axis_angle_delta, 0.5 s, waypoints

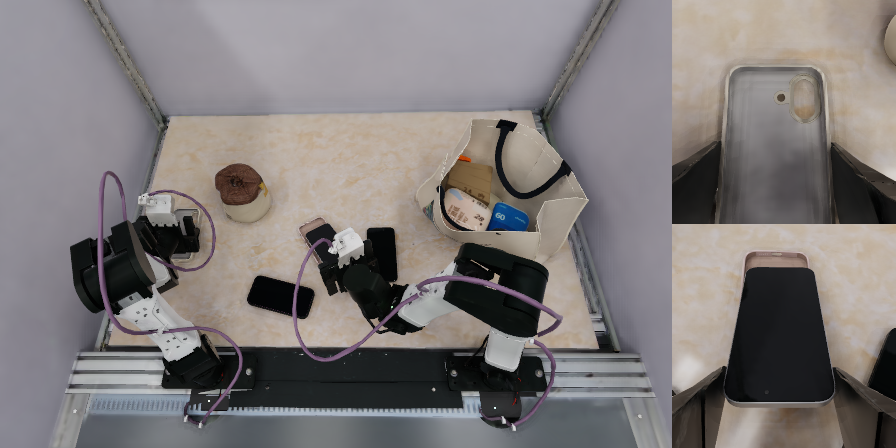R 242 25 61, 83 46 -32, 49 -87 2, 72. L 350 435 19, 91 1 -41, 1 -100 -1, 75. Camera -163 -5 955, 49 4 -87, 1 -100 -4

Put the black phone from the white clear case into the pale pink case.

right position: 0.6 0.9 -0.9; rotation: 0.83 -0.54 0.09 2.1; gripper: 6.0
left position: -0.1 -0.1 -0.2; rotation: -0.53 0.82 -0.19 1.2; gripper: 6.0
